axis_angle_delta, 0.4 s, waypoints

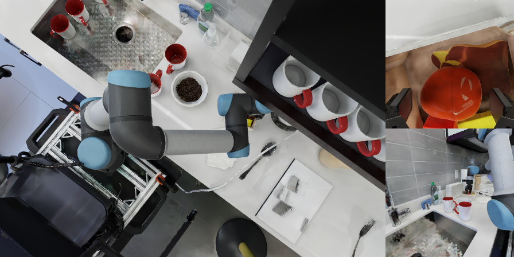R 513 -332 56, -1 15 -99, 5 -99 -15, 71. Camera 201 -302 1433, 8 6 -99, 62 -78 0

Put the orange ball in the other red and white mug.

position: 0.1 0.2 -0.9; rotation: 0.41 0.47 -0.78 0.1; gripper: 6.7
